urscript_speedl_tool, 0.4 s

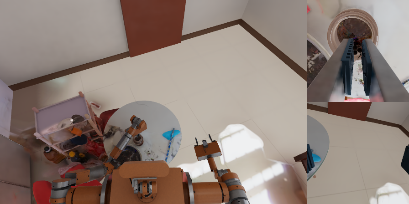R 328 1212 481, -5 35 93, 95 -29 16, 88. L -156 1314 550, 0 100 1, 85 -1 53, 8. Camera 1470, -2 83 55, 100 2 0

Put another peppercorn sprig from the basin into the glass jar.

speedl(in_tool([0.000, 0.000, 0.000, 0.00, 0.00, 0.00]), a=5) # right
rq_move(0) # right
speedl(in_tool([-0.011, -0.012, 0.134, 0.00, 0.00, 0.00]), a=5) # left
rq_move(251) # left
